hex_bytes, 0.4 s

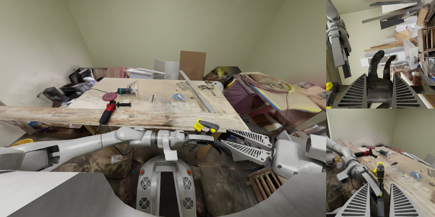R 248 316 183, -67 35 65, 65 -15 75, 48. L 212 412 219, 100 0 -5, 1 98 19, 62. Base. Camera 552, 0 67 74, 100 0 0

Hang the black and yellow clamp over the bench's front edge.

7D08199DA7F67EB80FBB8800800800800800800D29800800800
